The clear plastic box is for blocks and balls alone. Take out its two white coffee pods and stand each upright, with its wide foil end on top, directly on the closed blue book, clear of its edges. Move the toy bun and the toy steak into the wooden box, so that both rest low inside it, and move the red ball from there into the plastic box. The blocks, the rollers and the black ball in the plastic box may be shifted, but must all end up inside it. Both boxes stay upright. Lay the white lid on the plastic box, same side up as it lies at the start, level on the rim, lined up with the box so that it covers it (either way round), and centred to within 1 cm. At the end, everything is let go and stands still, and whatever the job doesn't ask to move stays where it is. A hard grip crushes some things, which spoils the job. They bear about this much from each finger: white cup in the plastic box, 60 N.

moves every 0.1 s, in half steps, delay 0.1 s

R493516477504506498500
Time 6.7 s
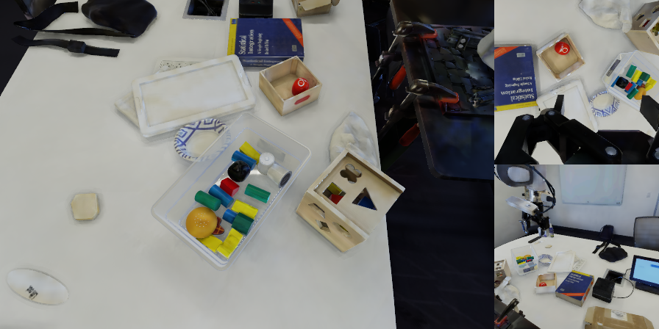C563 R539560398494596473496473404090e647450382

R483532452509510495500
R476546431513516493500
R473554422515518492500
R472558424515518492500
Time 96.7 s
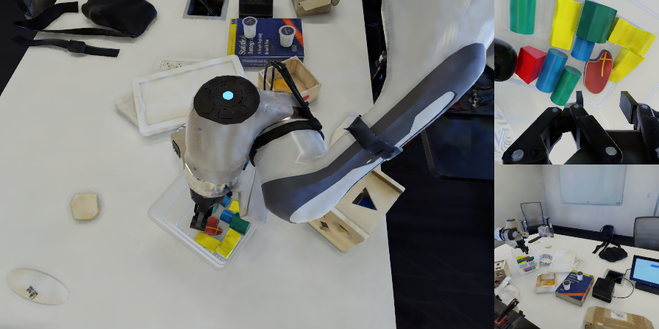C563 R475648293479598493480489403049e581521331

R494510497
R496506500
hold
hold
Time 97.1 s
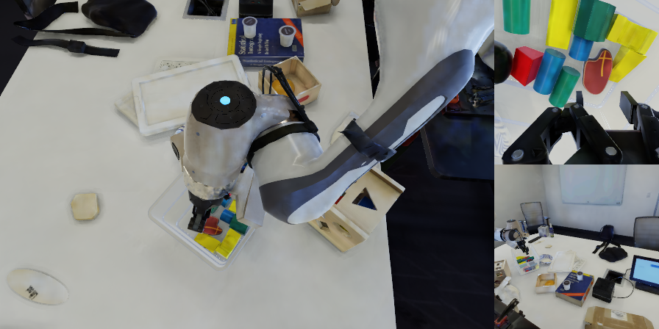C563 R474649293479598493479489403049e580523332

R502496498
R502496500
hold
R504498500
R504498502
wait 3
R498518500500494500500
R492538499500486500500
R486556496500486500500
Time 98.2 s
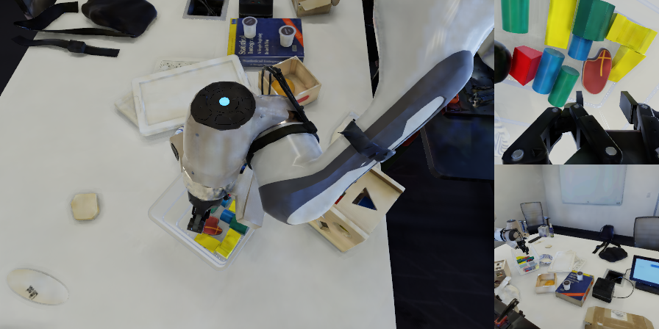C563 R474650293479598493480489403049e580525332

R478568496500486502500
R475568493500490502500
R475564491498492502500
R475552487498492502500
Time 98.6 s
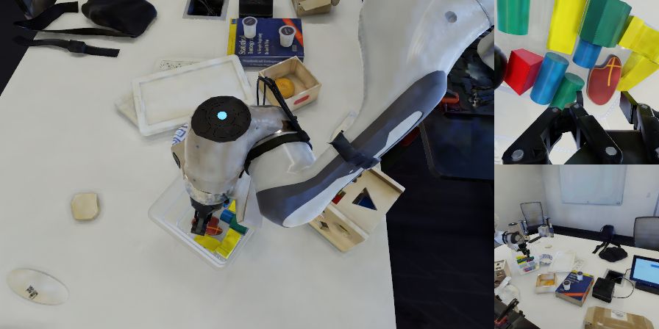C563 R473657292480598493483489402049e579531333

R482550496500494502500
R486542498500494502500
R488528497
R488516497
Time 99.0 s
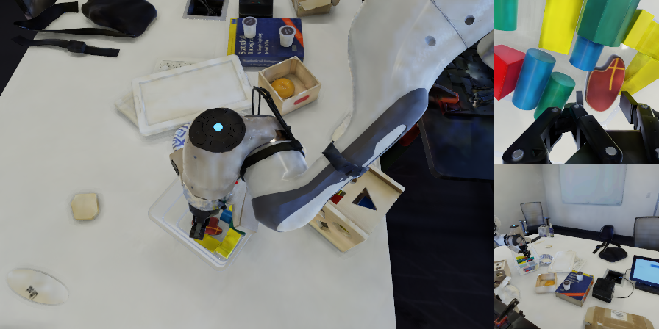C563 R472662292480598493484490402049e578537334

R491508495
R490506497500496502460
R492506497500496502460
R492506497500496502460
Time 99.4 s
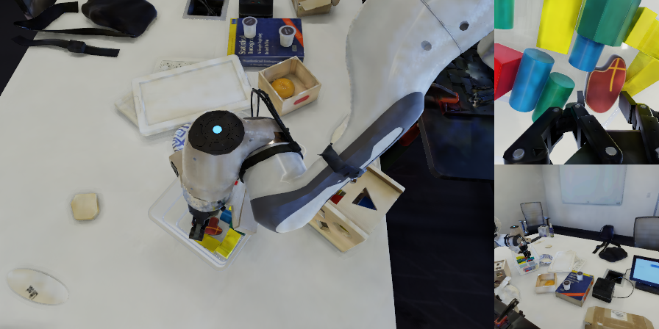C563 R471663292480598493484489402041e578539334

R496506500500496502460
R498506500500498502460
R500506500500498500460
R502490500
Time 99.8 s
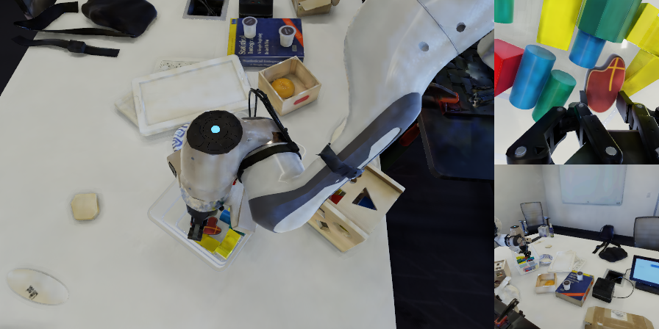C563 R471663292479598492486489402041e578540335

R504474502
R511442505
R517410508
R527374513
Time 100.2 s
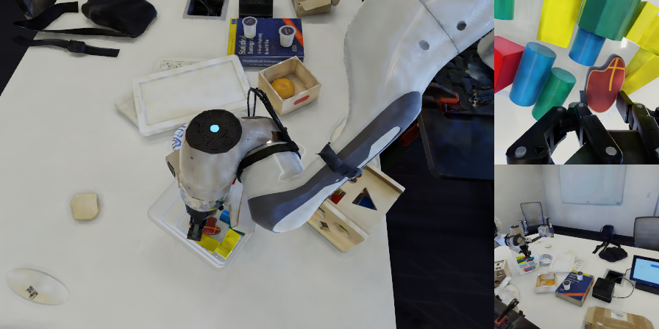C563 R470660292479597492487489401041e578536334

R540350517
R554342518
R566342524
R567366528
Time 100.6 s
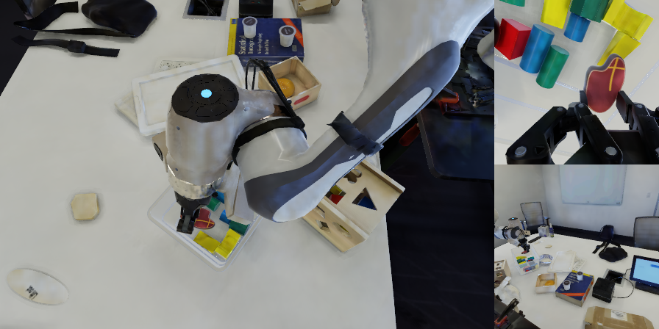C563 R469641291478597491487488402041e579521334

R567388530
R561426529
R553456528
R545476525
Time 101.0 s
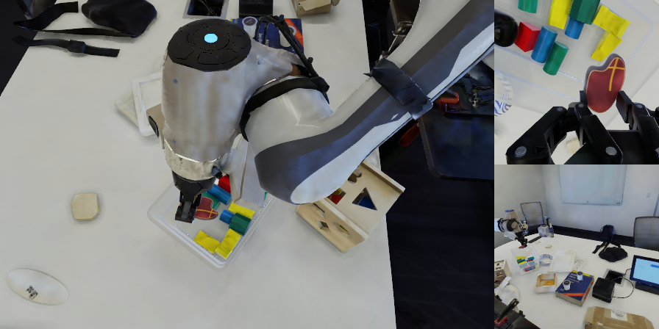C563 R473629292478597491487488401041e582508333

R538484520
R532484518
R530486516
R530496516
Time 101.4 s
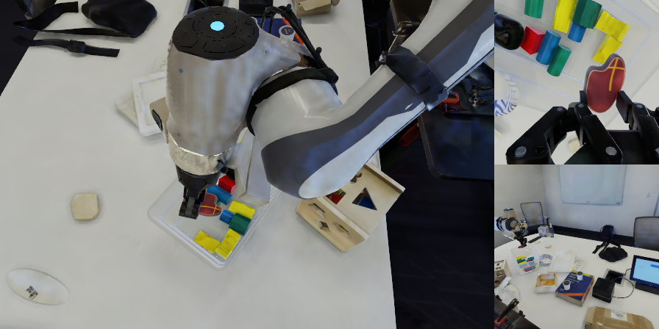C563 R474626293478597492487489402041e584504333

R528508519
R522518519
R514522516
R505516507
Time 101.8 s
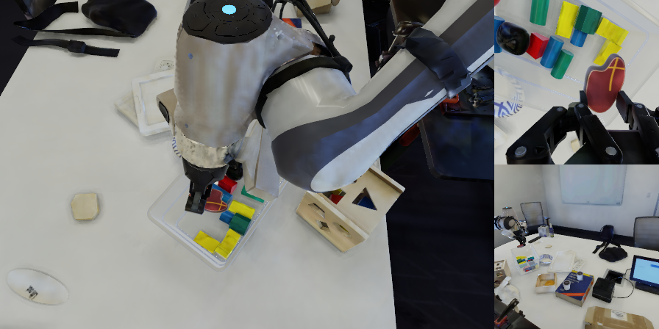C563 R477625294479598492486489402041e585501333

R498508500
R494502495
R492500495
R492500495
R492502495
R492502495
R494502495
R494502495
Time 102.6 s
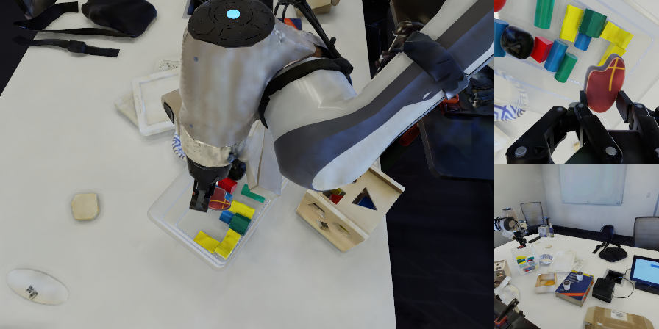C563 R478626295480598492486489402041e585501333

R496504498
R496506498
R498506498
R498506500
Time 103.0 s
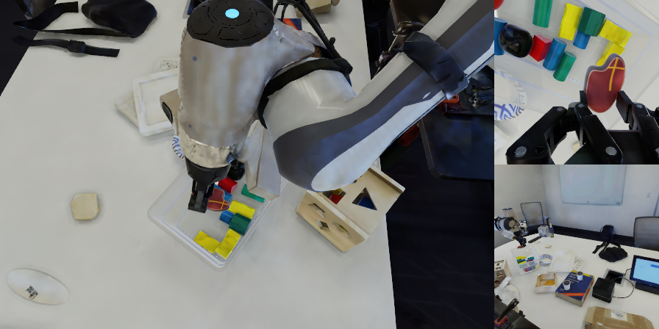C563 R478626295479598492486489402041e585502333

hold
hold
hold
hold
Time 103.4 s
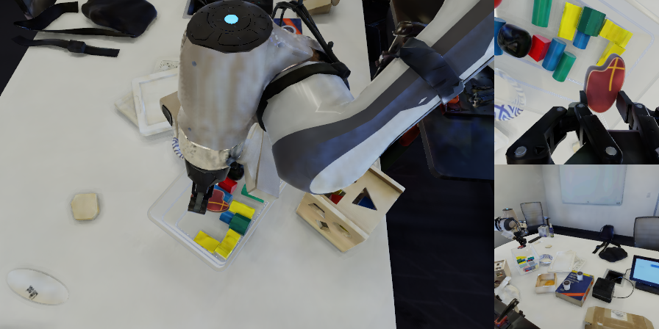C563 R478627295479598492486489402041e585502333

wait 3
R504498498
R504498498
hold
R516496522
R529494546500498496490
R544492571503496494490
R557486587503496492490
R564480592503496492490
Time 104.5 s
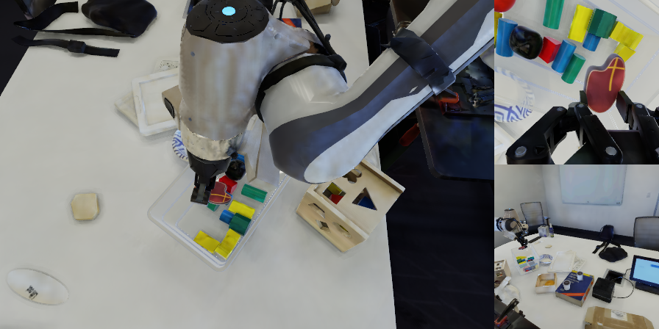C563 R480628302482598494486492401041e585500336

R570476590503496494490
R574474589501494494490
R577476587501494494490
R563478563
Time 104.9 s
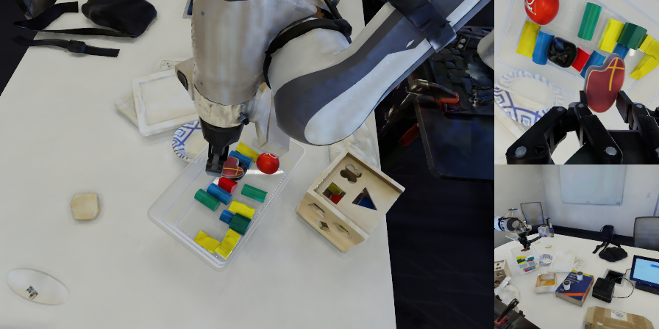C563 R486627316487599496488494401041e586493340

R561480563500496498490
R563482567500496498490
R568484578502496498490
R556484561
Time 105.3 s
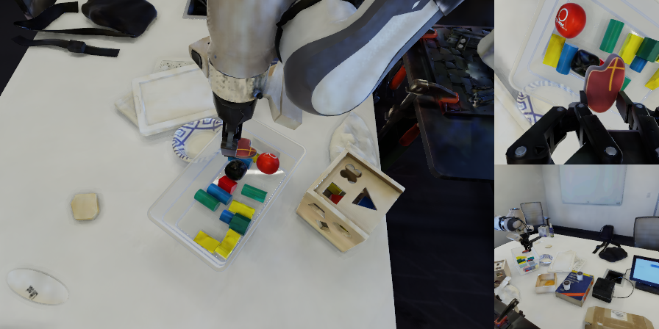C563 R493627326490599497490496401041e587488344

R557484565500496502490
R559484569
R565486580500494502490
R555486563
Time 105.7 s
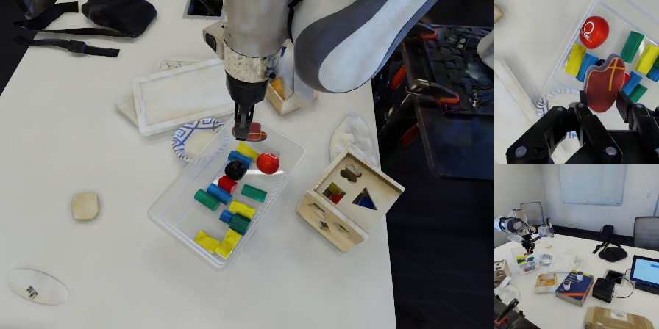C563 R498627336491600497491497400041e588483348

R555486565
R557488567499496506490
R564492576499494506490
R556490559499496506490
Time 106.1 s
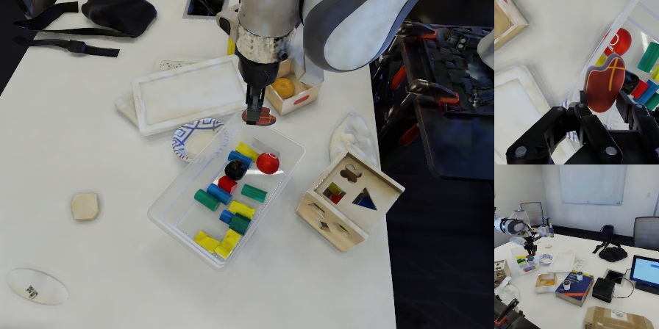C563 R503627346491600498493497400041e589480353

R557490563499496508490
R557490565499496510490
R564494576499494510490
R554492560499496508490
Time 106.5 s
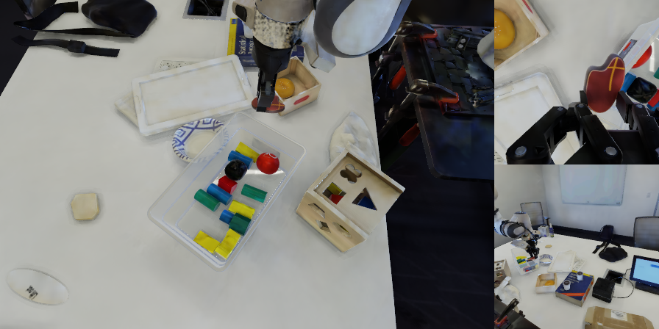C563 R509629355489599497495496400041e590478359

R555494565499496510490
R555494567499496512490
R562498575498494514490
R554494560499496510490
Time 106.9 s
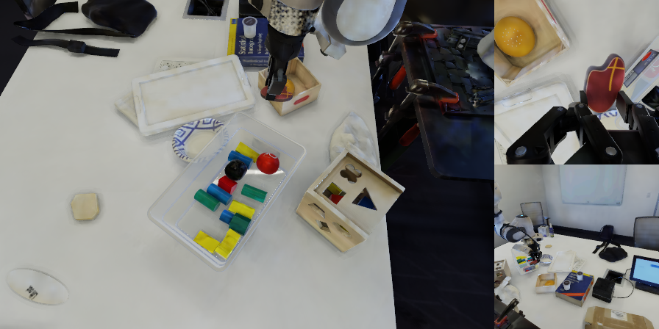C563 R514631365485599495496495400041e589476367

R553494564499496512490
R553494566498496514490
R560498573500494514490
R552496560501496510490
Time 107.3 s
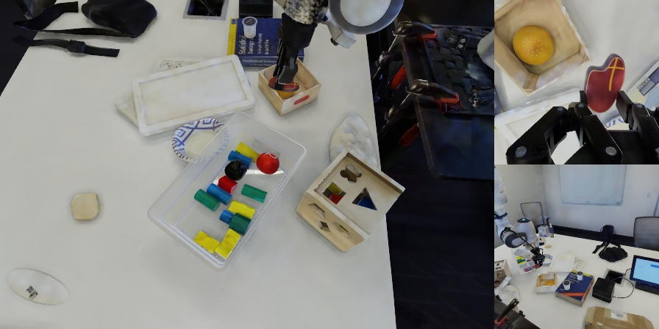C563 R520632375480598493498492400041e589476379

R553502564503494510490
R551506562502492514490
R557512569502492514490
R550512554501494512490
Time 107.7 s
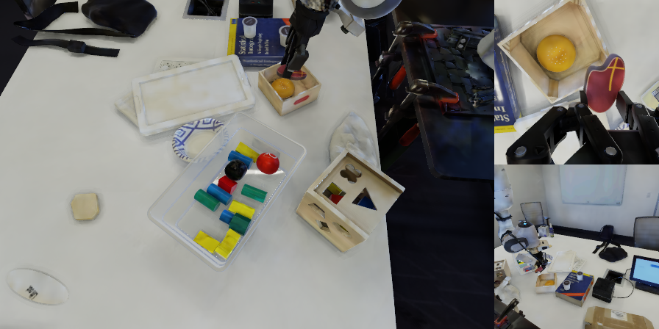C563 R525633385476597492500492400041e591477393

R543534545501494510490
R533554530501494510490
R530568521501494508490
R523584509501494508490
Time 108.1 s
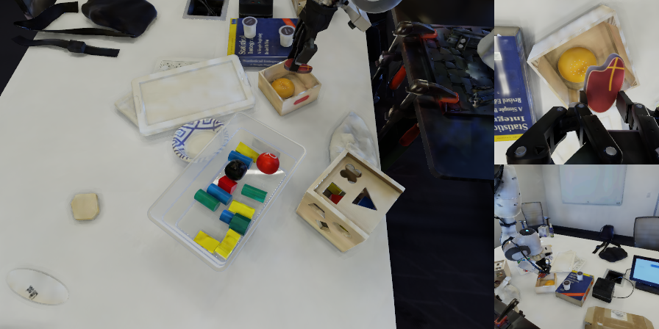C563 R531639393473596491501491400041e591483405

R512594501501496506490
R500576496501496506490
R496566498503496506490
R496556502504496504490
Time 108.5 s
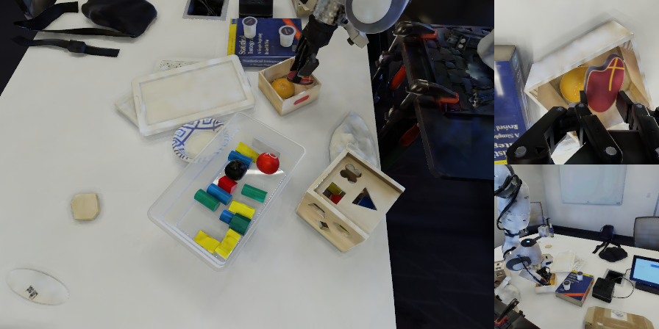C563 R533651393473596490501489401041e587493412

R498544504506496505490
R499536506506496505490
R500522504506496505490
R500512502506496505490
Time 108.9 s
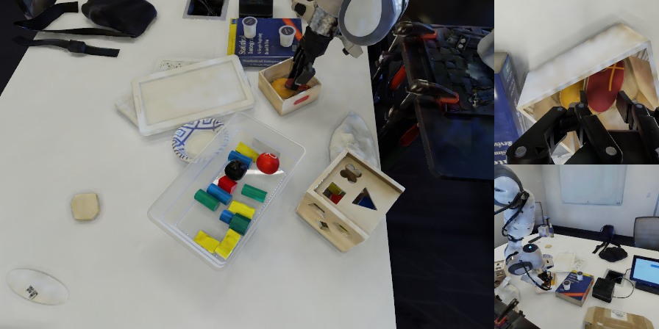C563 R532657393472596489501489401041e584499414

R502504502506496505514
R502500502506496505509
R504498502506496505509
R506498501506496505500
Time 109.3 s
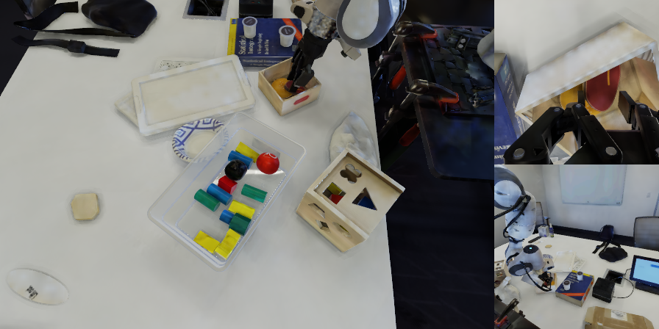C563 R531658394472595489501489401051e584501414

R508482499506496503500
R510464497e508460479
R508432497
R508402499
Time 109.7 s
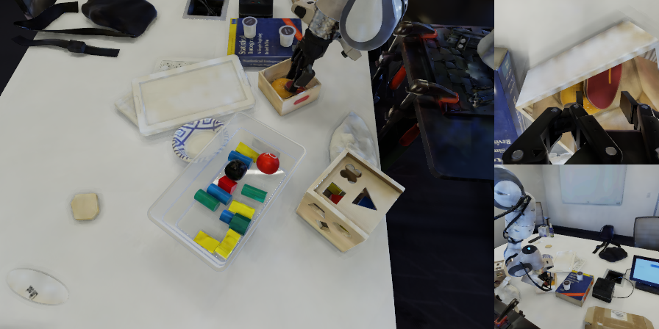C563 R531656393470595491504492400049e584499413

R512390501
R517390496
R521418490497504494500
R523446491495504493500
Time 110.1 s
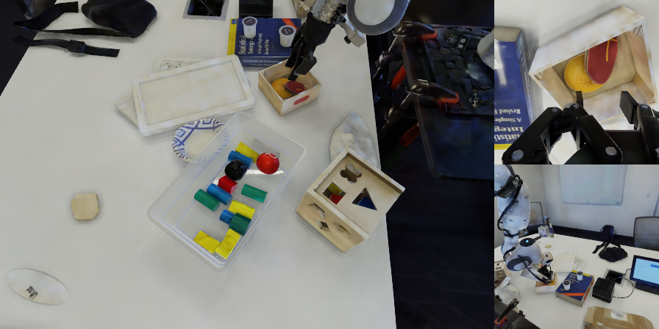C563 R529646395468595492505494400049e587491410

R523468491495504493500
R521480490495504493500
R519486492494506495500
R517484492494506495500
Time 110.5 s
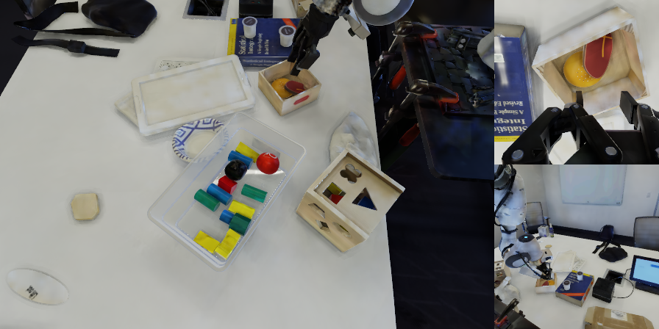C563 R531642394469595492505493400049e590486408

R513484495496504496500
R508486497
R504490498
R502496498
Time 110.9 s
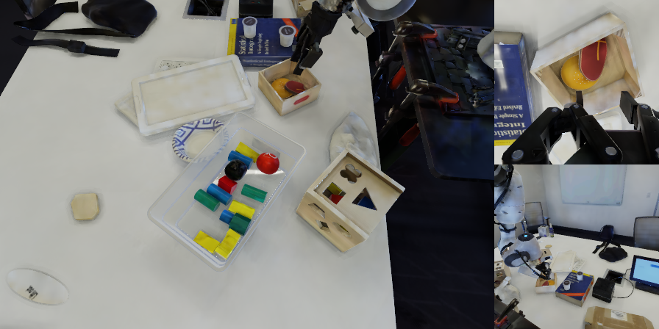C563 R532640394471595491503492400049e591484408

hold
hold
R498504502
R496504500
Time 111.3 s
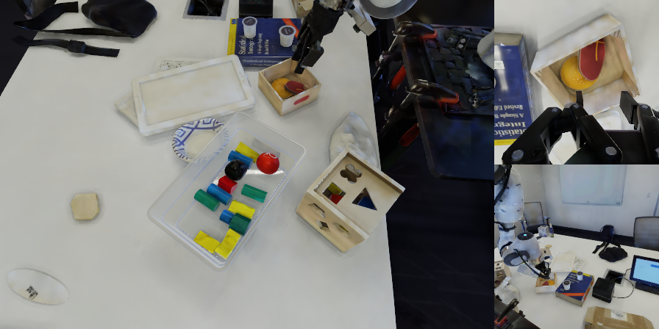C563 R533640394471595491503492400049e592483408

R496504500
R496504500
R496504500
R496504500
R496504500
R469506511500496500500
R441508520500492498500
R416508531500488496500
R403512539502484496500
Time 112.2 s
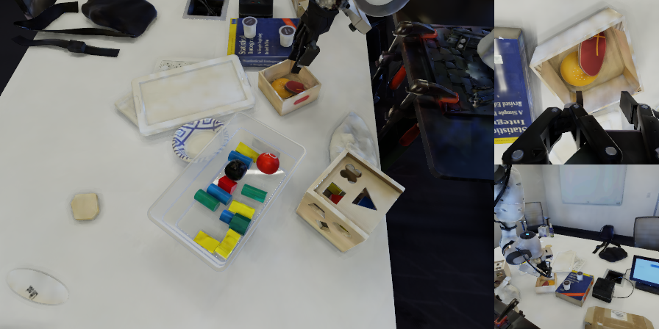C563 R527639394472596489504490401049e591483407

R400514545503482494500
R424518536502486496500
R425522538502484496490
R423524538502484496490
